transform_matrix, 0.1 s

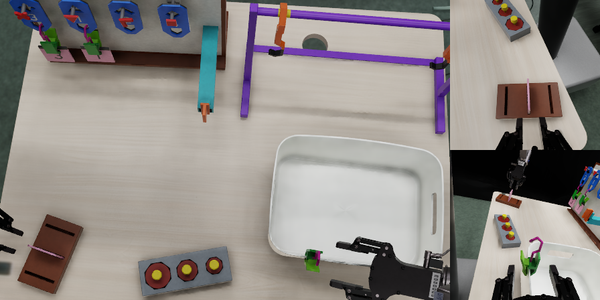R 207 -161 131, 17 95 -25, 96 -10 26, 49. L 215 362 72, -19 -69 -70, -96 27 0, 22. Camera 124 9 975, 28 2 -96, 7 -100 0
right matrix: -0.226 0.959 0.170 0.207 0.285 -0.101 0.953 -0.161 0.931 0.264 -0.250 0.131; gripper: 0.049
left matrix: -0.191 -0.963 -0.188 0.215 -0.677 0.268 -0.686 0.362 0.711 -0.004 -0.703 0.072; gripper: 0.022

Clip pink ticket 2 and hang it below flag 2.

right matrix: -0.225 0.959 0.170 0.207 0.285 -0.102 0.953 -0.161 0.932 0.263 -0.251 0.131; gripper: 0.050
left matrix: -0.191 -0.963 -0.187 0.216 -0.677 0.268 -0.686 0.360 0.711 -0.004 -0.703 0.071
